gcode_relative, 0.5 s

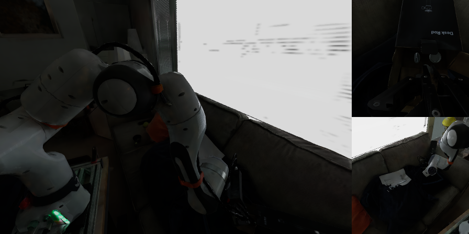R 654 -252 338, 59 -54 -59, -66 -75 4, 9. Camera 282 -447 969, 29 84 -46, 94 -34 -2

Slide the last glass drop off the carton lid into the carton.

G91 G1 X7.0 Y-6.3 Z3.0 A-0.1 B-0.1 C-0.1 S8.7
